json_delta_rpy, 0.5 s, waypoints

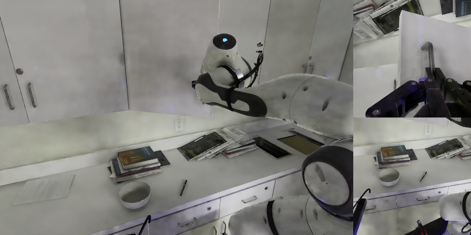R 448 -175 612, 62 -45 -64, 59 81 0, 9. Camera -178 493 837, 73 -59 -36, -63 -78 0

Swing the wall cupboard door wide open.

{"arm": {"position": {"x": -40.1, "y": 97.9, "z": -2.9}, "rotation": {"roll": 0.1, "pitch": 0.4, "yaw": -7.6}, "grip": 0.00}}
